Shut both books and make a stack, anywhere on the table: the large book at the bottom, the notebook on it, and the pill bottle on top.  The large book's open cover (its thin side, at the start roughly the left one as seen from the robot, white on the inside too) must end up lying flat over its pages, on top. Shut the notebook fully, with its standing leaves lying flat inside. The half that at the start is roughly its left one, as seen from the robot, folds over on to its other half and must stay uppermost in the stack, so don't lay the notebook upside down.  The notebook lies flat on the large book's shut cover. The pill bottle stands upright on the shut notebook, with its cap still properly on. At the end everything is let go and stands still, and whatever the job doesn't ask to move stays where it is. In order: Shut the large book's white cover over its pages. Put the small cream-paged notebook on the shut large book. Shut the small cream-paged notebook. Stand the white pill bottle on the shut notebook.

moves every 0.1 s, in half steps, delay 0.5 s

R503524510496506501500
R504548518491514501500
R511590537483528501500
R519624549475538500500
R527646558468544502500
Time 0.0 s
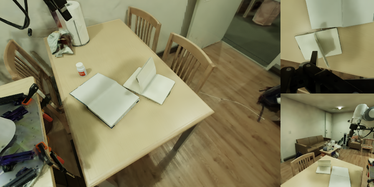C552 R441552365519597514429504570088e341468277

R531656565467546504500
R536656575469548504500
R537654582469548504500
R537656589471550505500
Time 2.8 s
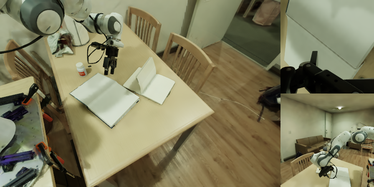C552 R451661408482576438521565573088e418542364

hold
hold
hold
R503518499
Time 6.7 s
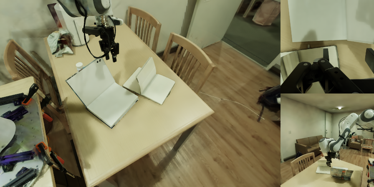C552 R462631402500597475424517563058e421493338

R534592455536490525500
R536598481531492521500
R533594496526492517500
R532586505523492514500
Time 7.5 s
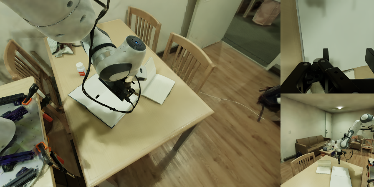C552 R473651366471594518427466559058e440500299

R532496494505490497500
R519490500503490497500
R506490506503490497500
R499492508503490497500
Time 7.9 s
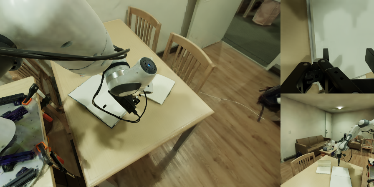C552 R479664363465591524430458557058e446514294

R497494509503490497500
R497494509503490497500
R497494508503492497500
R498494506
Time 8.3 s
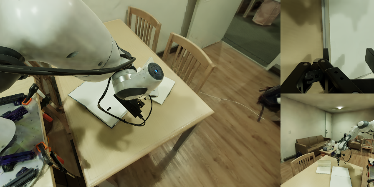C552 R483664361465590525430457557058e447516294

R501494503
R502494501
R503494499
R501494498
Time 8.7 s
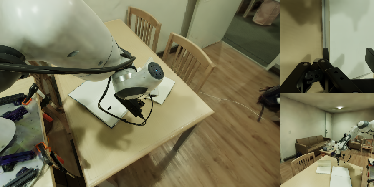C552 R483664362465590525428457554058e447516294

R501494498
R501494498
R499496497
R499496497
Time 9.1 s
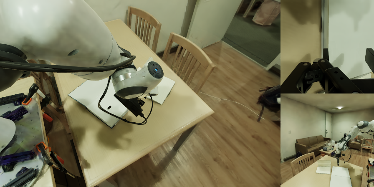C552 R483664362465590525427457553058e447516295

R496498499
R496498499
R494500498
R496500499
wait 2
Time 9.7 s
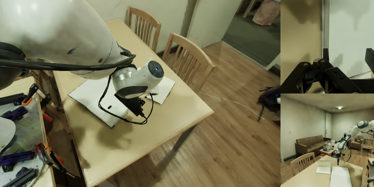C552 R483663362465590525427457553058e447516295

hold
hold
hold
R490474511496504499500
R481450519492506497500
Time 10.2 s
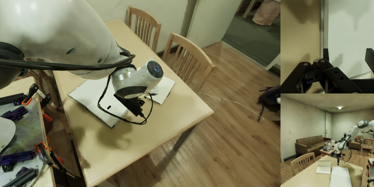C552 R483663362465590525427457553058e447515295

R461454546472526490511
R445466568451542483511
R433482585432554477514
R430490594423556472506
R436486596420558467509
R446482591421560465500
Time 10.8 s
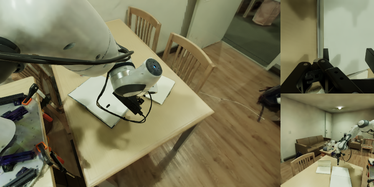C552 R481660365467591525428459556060e445512300

R453484583421562465508
R463488578421562465505
R469496578421562465508
R470508583421562465500
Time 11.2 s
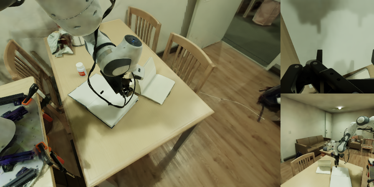C552 R469658380479598500446488583075e435503324

R474538584425558466500
R476564583432554471500
R490572562451538477500
R500576551462530481500
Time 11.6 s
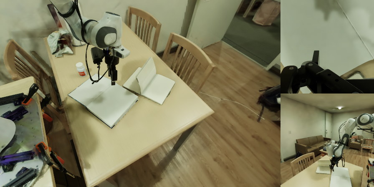C552 R456653393487594468475528593084e419504350

R507566541470524483500
R510548527479518488500
R510536520486512491500
R507528511490506492500
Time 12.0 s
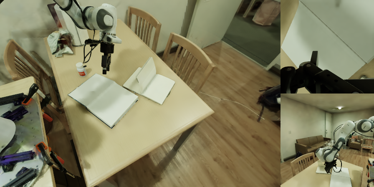C552 R448653404487580442503559581087e411519364

R505520504491504495500
R502516501491502495500
R501514498491502495500
R502516501496502494500
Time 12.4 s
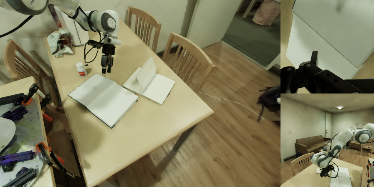C552 R449659408485575436513566574087e410536369

R504512506
R508504509
R508494509
R506490506
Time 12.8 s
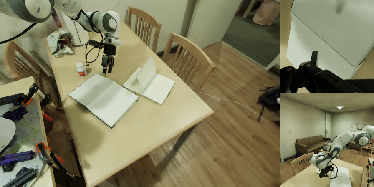C552 R449660408484573434514568572087e410541369

R503492503
R498496499
R497498497
R497498497
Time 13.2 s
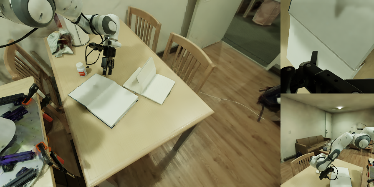C552 R449662409486573433516568571087e409544370

R497498497
R497498495
R497498495
R497498495
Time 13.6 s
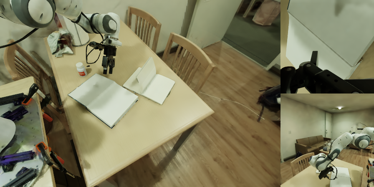C552 R450662409486573434516568572087e409544370

R499498497
hold
R500496500
R500496500
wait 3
R499502502
R499504502
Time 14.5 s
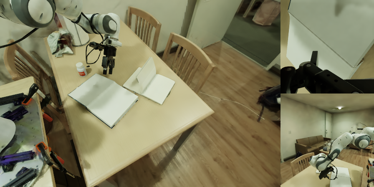C552 R449662409486573433516568571087e409544370

R501504503
R501504503
hold
hold
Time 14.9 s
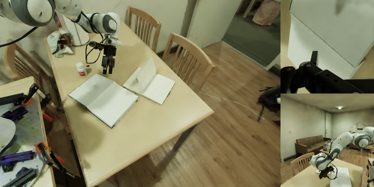C552 R449661409485573433516568571087e409543370

R505518497
R508534494
R510550491
R513564487
R510560482498500499500
R510550478496498501500
R508534477493498502500
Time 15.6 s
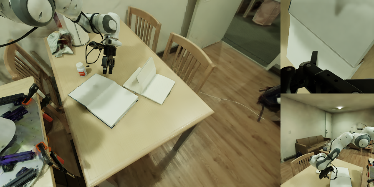C552 R449661409485573434516568572087e409544370

R505522479491498501500
R505512480489496501500
R501506477487496500500
R503504478487496500500
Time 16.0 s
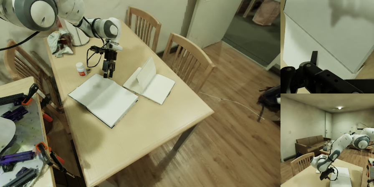C552 R449668405484573433516569571087e410547369

R500502475485496501500
R500494475483494501500
R500486475483492501500
R501476479482488502500
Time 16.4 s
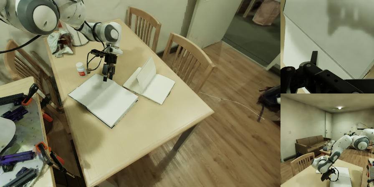C552 R449670402482571432516571569087e411549368

R502468482482484504500
R503462486483478507500
R504460489484474509500
R503458492485470512500
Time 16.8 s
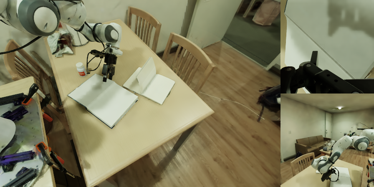C552 R448670401482569430515572568087e410550368

R499454496487468514500
R495450503490464518500
R493446508492462518500
R488442511495460521500
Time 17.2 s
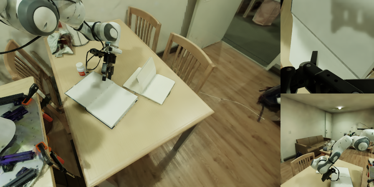C552 R447668401483567427511574566087e410550369

R487436513495460521500
R487430513497458522491
R489426515498456525491
R491420514498452525488
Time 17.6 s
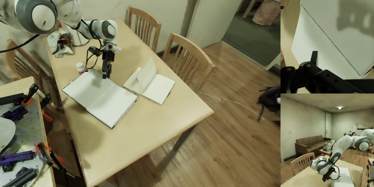C552 R447664401489564424497576565087e408549370

R496416513499450527495
R501412509500448525489
R506408506501448528493
R510416501501454523491
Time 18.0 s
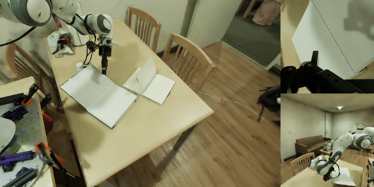C552 R444656406495564424475573563078e405542372

R512428496500460519500
R513452492501472511500
R514474490498482506500
R514488490497488501500
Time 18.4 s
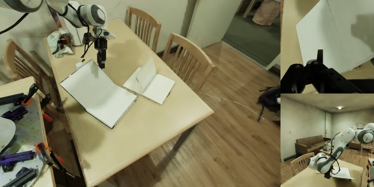C552 R443646409503566425451566556067e403531372

R516496491498492499500
R516498495498492499500
R516496497499494497500
R513494498
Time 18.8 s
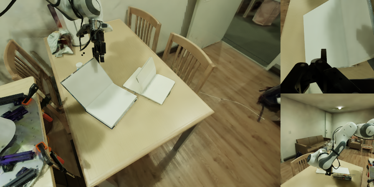C552 R442637410507567426438561550064e402522371

R508496501
R506496502
hold
hold
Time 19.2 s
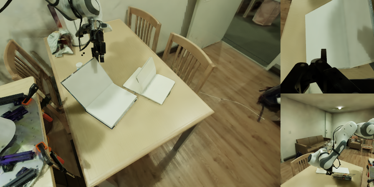C552 R443637409509567426437561548064e402520370

hold
hold
hold
R489494490504494506500
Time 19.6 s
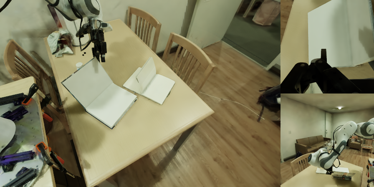C552 R444636409510567426437562547064e402519370

R480486478509490510500
R479478463517486512495
R482468447523486514495
R492464436530486517493
R500462426534486518500
R511464419540486518500
R518466417544488519500
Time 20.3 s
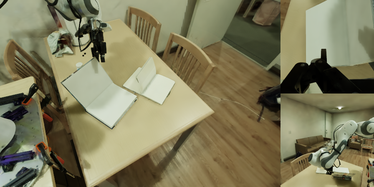C552 R443637408511570430433558547063e403514367

R524470415549488519500
R526472416553490518500
R530478417557492519500
R531484420560496522500
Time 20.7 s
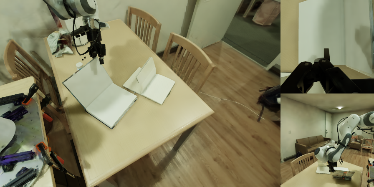C552 R444634403510580441426545550056e405500359

R540500421561500527500
R547516423562502529500
R559540427555504531500
R567558434550506532500
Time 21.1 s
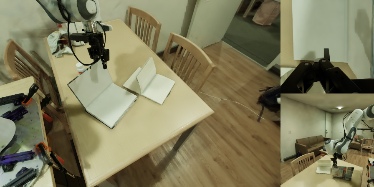C552 R449632393505593465419524553056e409485343

R570578448540506532500
R574594464533506532500
R570606481528504531500
R565614495524504529500
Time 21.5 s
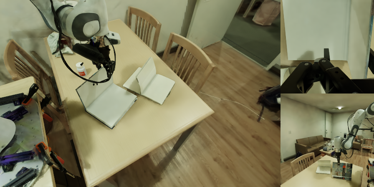C552 R455633381492600495416496555056e415479326

R556612504520504528500e594630473
R550608508516506527500e580626483
R548594508512504521500
R549580504508504515500
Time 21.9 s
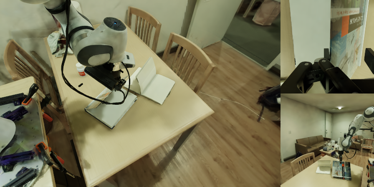C552 R465641367479597512418475552056e428486311

R549556498505504510500
R552538490504504508500
R541522493502504507500
R529516495502504507500
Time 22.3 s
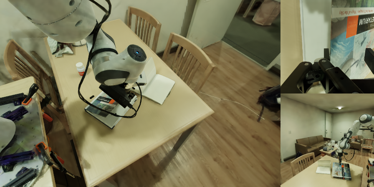C552 R473656362468593521422462550056e440501304

R517514499502504507500
R510516501500504506500
R508516503500504506500
R508516503500504506500
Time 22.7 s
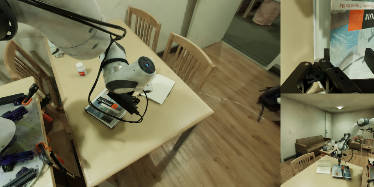C552 R478661361467592522423460549056e444508303

R509516503500504506500
R508512503
R506508502
R503504503
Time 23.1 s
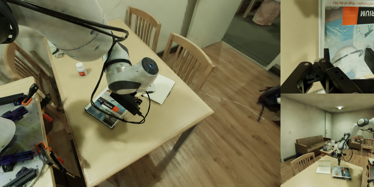C552 R480661361467591523423460549056e444509302

hold
hold
R499496497
R497496495
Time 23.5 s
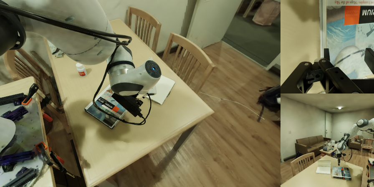C552 R480663361464590524425457550056e445511302

R497496495
R497496497
R497496497
R497494497
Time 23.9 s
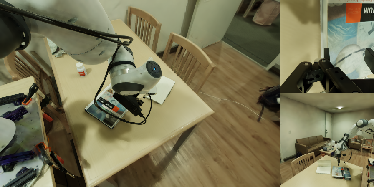C552 R481664362464590523425457550056e445512303

R497494497
R503474510497500495500
R510452520496498492500
R522418548491498484500
R531392572485496476500
R539384596479498470500
R546386607474496464500
R553408611472496459500
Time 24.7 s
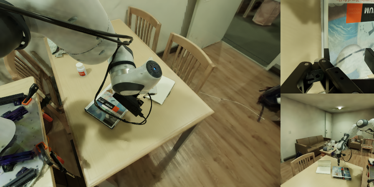C552 R481663362465591523424458550056e445511304

R565430615471496454500
R573450620470496452500
R580464626470496452500
R582482619473498455500
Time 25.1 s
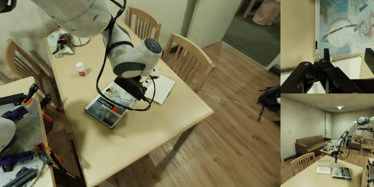C552 R488647376475595517418470549056e439502314

R583498611476498458500
R575518583480500466500
R569534559484500473500
R553538531489502483500
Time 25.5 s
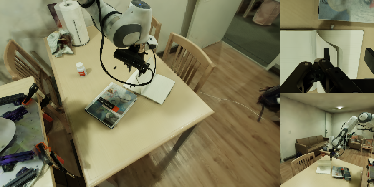C552 R496635394497600503412496548056e430497330

R540536513493502489500
R528530503496504492500
R522524499496504494500
R517522499497504495500
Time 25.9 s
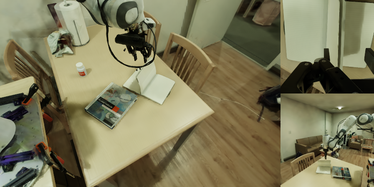C552 R502631408513599494412514545056e425500342

R512520502
R510520501
R506516502
R503510503
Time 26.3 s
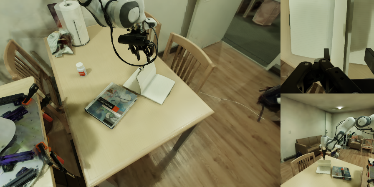C552 R506633411517598492412519544056e425505346

R501502503
hold
R497496501
R496496501
